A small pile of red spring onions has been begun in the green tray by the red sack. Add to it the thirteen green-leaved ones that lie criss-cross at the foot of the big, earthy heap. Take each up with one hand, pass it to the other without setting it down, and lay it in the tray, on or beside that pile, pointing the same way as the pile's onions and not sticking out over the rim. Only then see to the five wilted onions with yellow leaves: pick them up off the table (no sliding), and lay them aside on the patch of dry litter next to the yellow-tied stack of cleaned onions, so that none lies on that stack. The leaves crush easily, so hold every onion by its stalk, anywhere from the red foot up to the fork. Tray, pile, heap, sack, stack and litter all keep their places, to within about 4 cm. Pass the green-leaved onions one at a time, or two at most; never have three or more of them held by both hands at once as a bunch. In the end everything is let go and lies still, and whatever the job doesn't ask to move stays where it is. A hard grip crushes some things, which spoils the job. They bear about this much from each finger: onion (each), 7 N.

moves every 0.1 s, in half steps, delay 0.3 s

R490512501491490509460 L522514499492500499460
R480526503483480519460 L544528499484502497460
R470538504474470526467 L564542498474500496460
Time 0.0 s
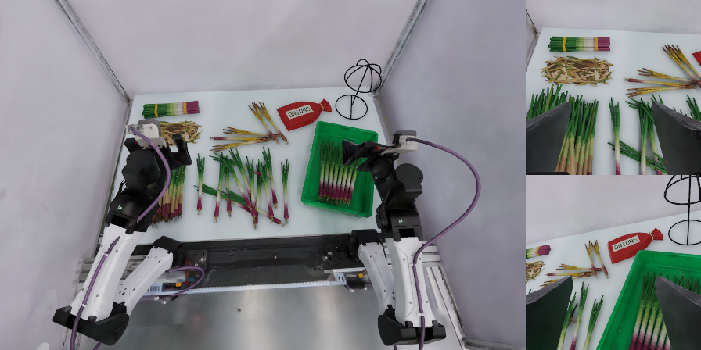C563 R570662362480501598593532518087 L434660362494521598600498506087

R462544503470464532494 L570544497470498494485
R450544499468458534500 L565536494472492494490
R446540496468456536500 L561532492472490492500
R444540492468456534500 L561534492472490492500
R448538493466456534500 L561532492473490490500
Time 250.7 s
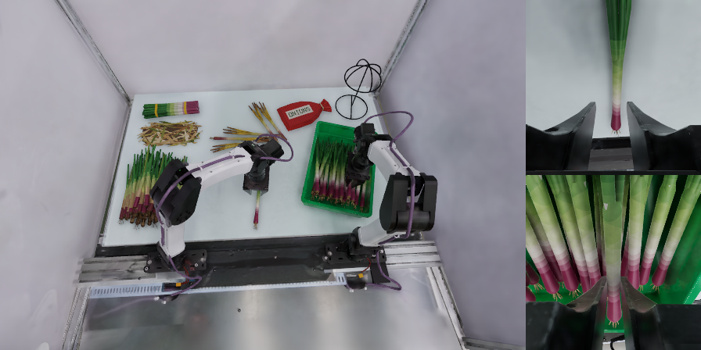C563 R581728360501599510597502475017 L495729353500599515600502491034

R500462500 L504544502
R498460494 L506532504
R499458490 L506524504
R499458492 L504524502
R501462490 L500524500
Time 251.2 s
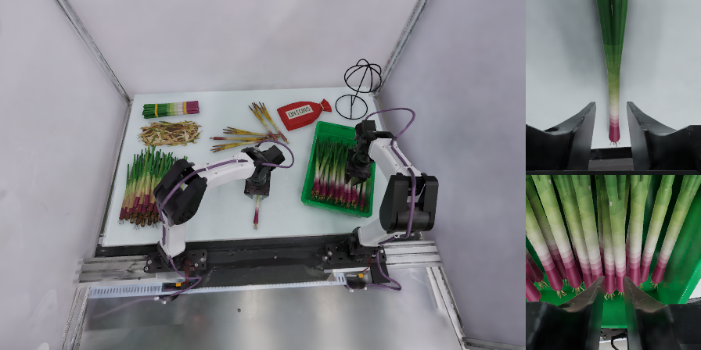C563 R581725361501599511597502475020 L496735352500599515599502489034

R501466490 L498522498
R501472490 L498524498
R501478490 L500524498
R501480492 L498526498
R500480494 L498528498
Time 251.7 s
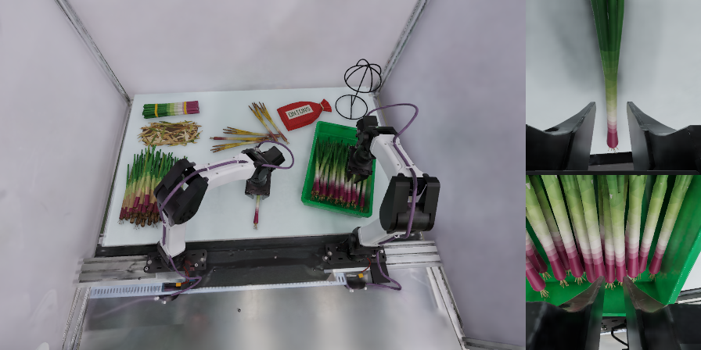C563 R581720361501600510597502475020 L496736352501599516599501489034

R498480496 L498526498
R500482498 L500526498
R500488500 L500522498
R500496498 L498520498
L498518498
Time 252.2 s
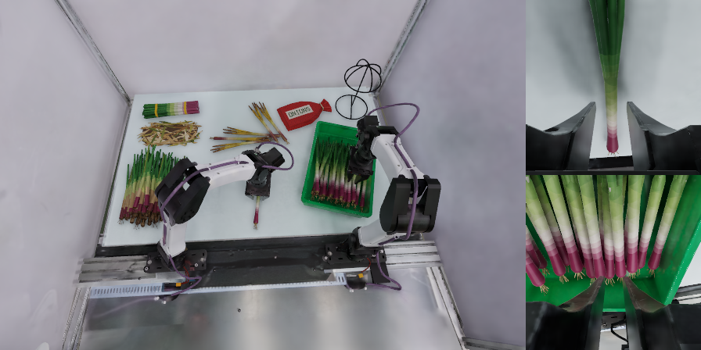C563 R581719360501600510597502475020 L496738352501599516599501489034

L498516498
L498516498
L498516498
L498514498
L498508498
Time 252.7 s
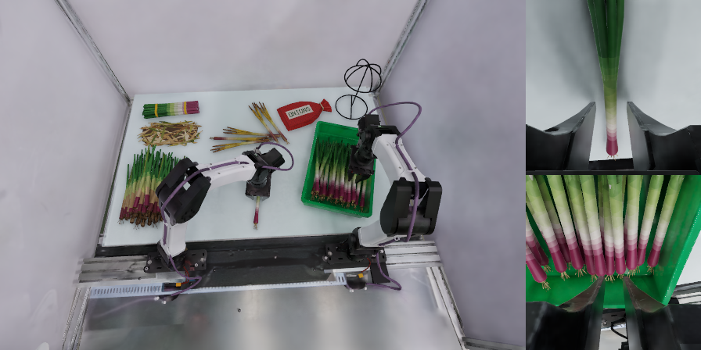C563 R581717360501599510597502475020 L497739352501599517599501489034

hold
hold
hold
L500500500500500500478
L500500500500500500478
L498500500500500500483
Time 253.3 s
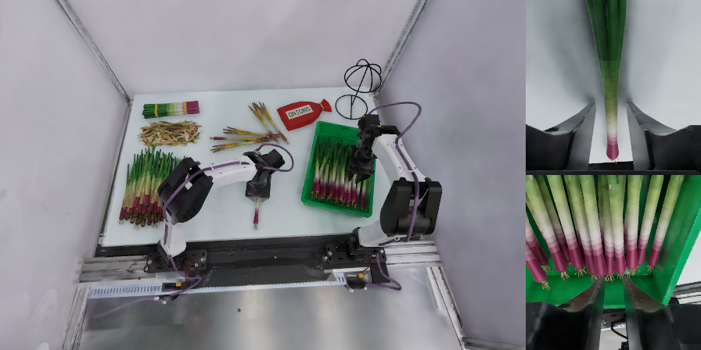C563 R581717360501599510597502475020 L496741352500599515599501489034

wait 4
L498490498
L498482498
R490480501500498504523 L498464494
R482458503502498506523 L499446492
R454452505507494522516 L501422490498500496500
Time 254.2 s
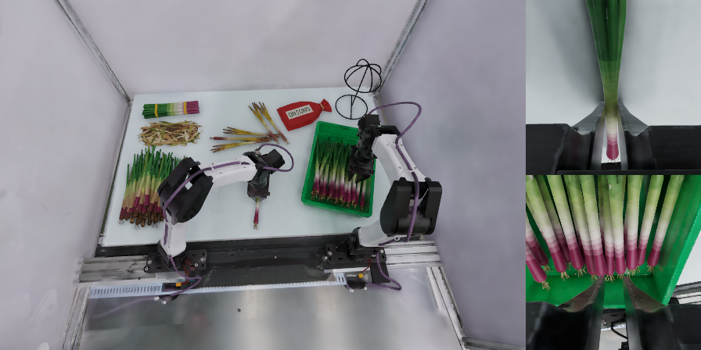C563 R581717360501599510597502475020 L496741352501599515599501489013

R427454507510492537500 L507400492501498488500
R406468500511488551500 L514392501504496470500
R394472499510486559500 L520394507505492456500
R390474503512486563500 L521408517503490448500
R385480504512486565500 L520426525502490446500
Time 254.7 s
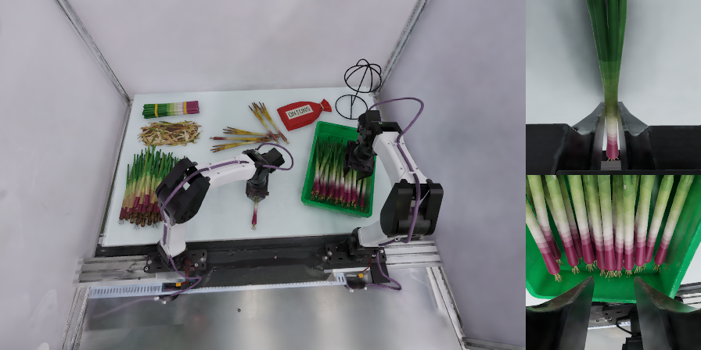C563 R578713362494599513597509477042 L495736350500599513599501489013

R383484506512484565500 L528442536500490444500
R381482506512484567500 L537446541502492442500
R381476510514484567500 L543446545504492438500
R383474512513484569500 L547444551508494434500
R383470512513484569500 L550440555510492433500
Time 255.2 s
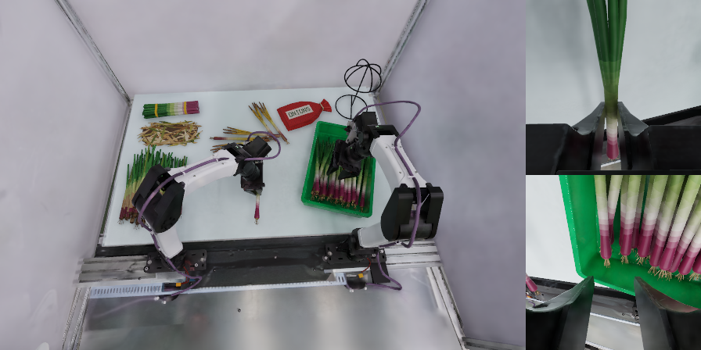C563 R561711362464592516591539484042 L497725352524596513597476495013

R383468512511484571500 L552436558510494433500
R385468512509482571500 L554432560513494431500
R385468512507482571500 L554430560515494431500
R387470513505482571500 L552430562515494431500
R395470509503482568500 L548428559516494433500
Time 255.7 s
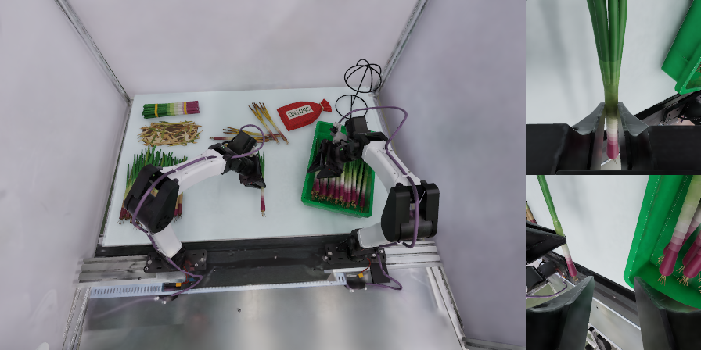C563 R543711363435574517574567492042 L501723359551585514586448502013

R417470507504484556500 L543430551516496445500
R447468507505488540500 L541434551516496445500
R470470506506490528500 L539438551514498447500
R482476501505492520500 L531448544513498455500
R486486493503492514500 L525454544510500465500
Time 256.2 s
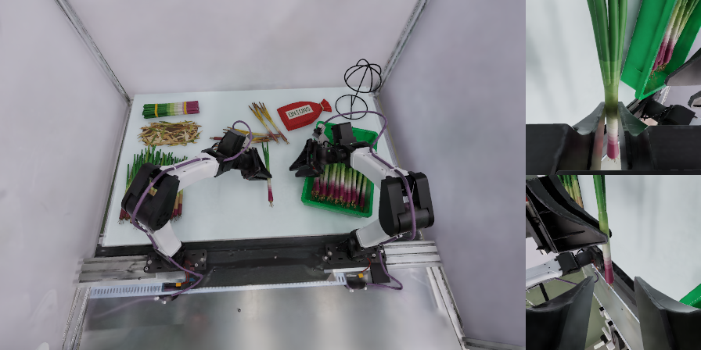C563 R527710365415550513550586496042 L507718366573565520566425505013

R489490491501492512500 L523454540512500473500
R491494489501490512500 L524452538511502479500
R493494489499492510500 L519454539511502483500
R495496492499492508500 L519452539511502483500
R496498494 L519448543513500483500
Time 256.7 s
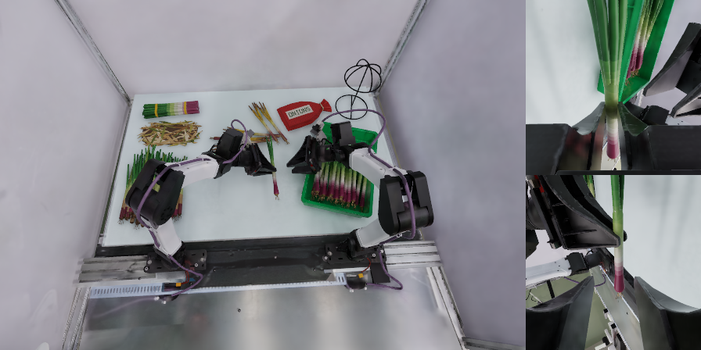C563 R525707366411544514544590499042 L511716370583551523551414506013

R498500496 L519448543513500483500
L515450539513500485500
L512452533513500487500
L510454529513502489500
L508456527513502489500
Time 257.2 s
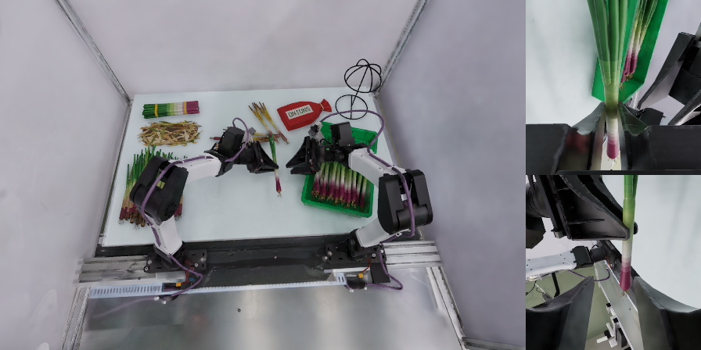C563 R523706365409540510540592500042 L513715373584549523549413506013

L508456527513502489500
L506460524511502489500
L507464522511500491500
L505476514509500493500
L504488504
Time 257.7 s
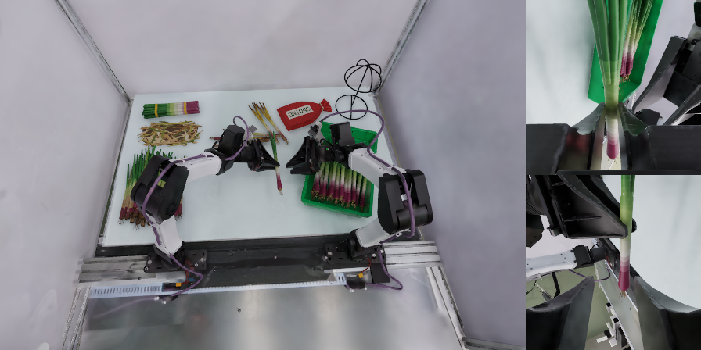C563 R523706365409540510540592500042 L513713375585547523547412505013

hold
hold
hold
L498504498
L498504498
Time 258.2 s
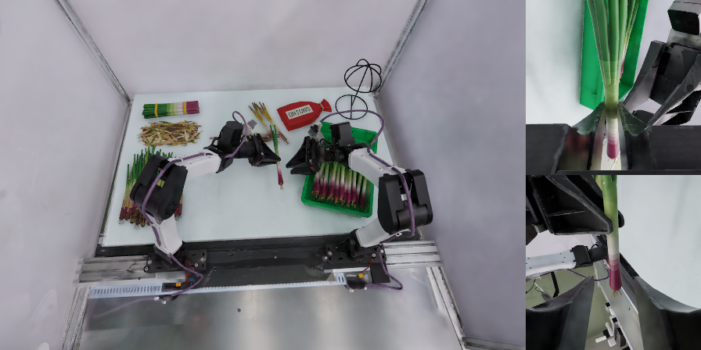C563 R523706365409540510540592501042 L514709377587542525543410501013

L498504498
L498504498
L498504498
hold
hold
L498504498
hold
L498504498
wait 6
R484506501502498500500
R470512500504496500500
R470512500504496500500
R470510506
R473504512506502502500
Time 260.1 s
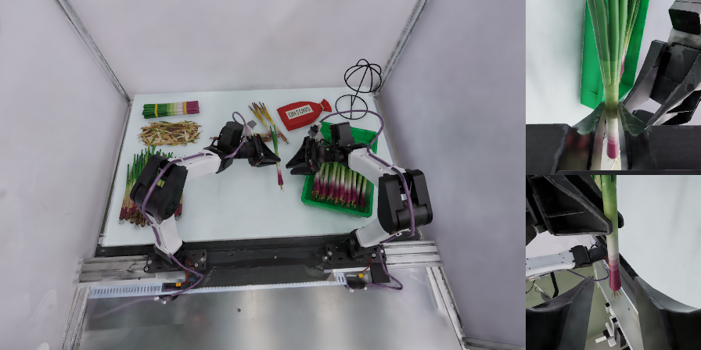C563 R523707365409541509541591501042 L514710377587542525543410501013

R473502514506502502500
R473502512506502502500
R477500513506502502500
R481498513506504502500
R481498513506502504500
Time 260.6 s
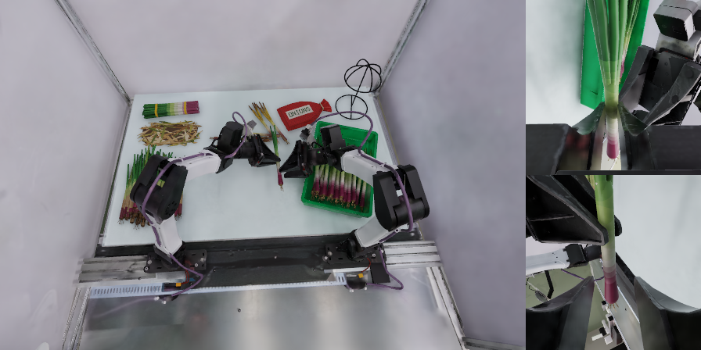C563 R517711363409542506542591502042 L514710377587542525543410501013

R481498511504502504500
R485498511504502504500
R489494511
R493492512504504504500
R495490512504504502500
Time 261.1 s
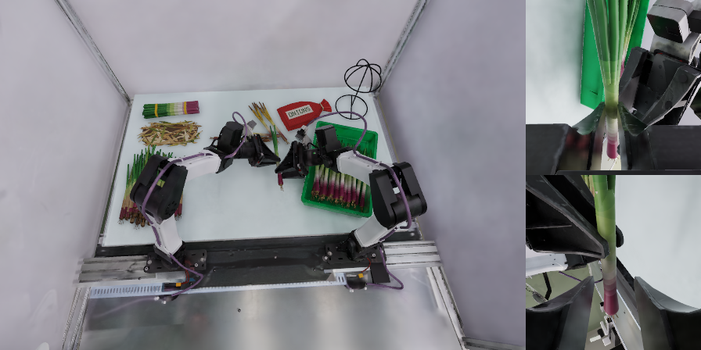C563 R514712363409542506542591503042 L514710377587542525543410501013

R497492510504504502500
R497492510
R497492508
R498492506
R498494504
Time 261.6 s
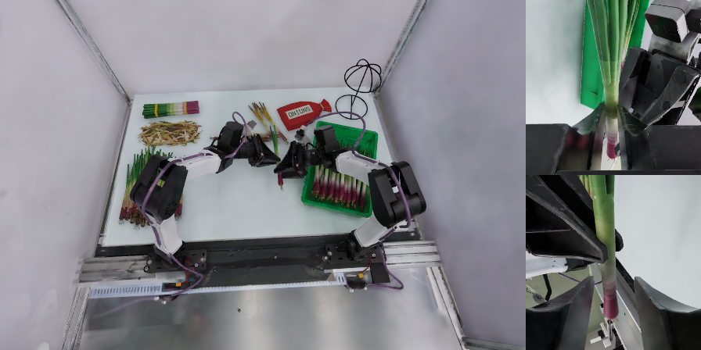C563 R514712364409542507542591503042 L514710377587542525543410501013

R500496502
hold
hold
hold
R500498498500500500469
